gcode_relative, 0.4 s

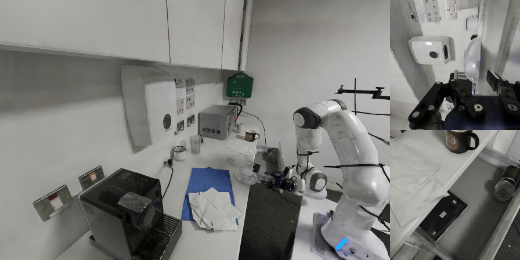R 377 -40 13, 85 48 20, 17 11 -98, 58. Camera 228 782 606, 60 -71 -36, -76 -65 0

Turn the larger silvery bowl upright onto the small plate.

G91 G1 X20.0 Y11.2 Z4.3 A0.0 B0.0 C0.0 S58.2
